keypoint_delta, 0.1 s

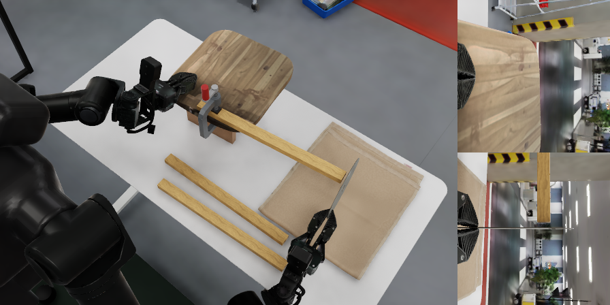R 252 1144 549, 54 -1 84, 84 0 -54, 2. L -112 1060 945, 60 33 73, 78 -1 -63, 0. Camera 1270, -1 84 54, 100 1 0

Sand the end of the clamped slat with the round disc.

R501496500506498497498498502 L500502499499502498499502498
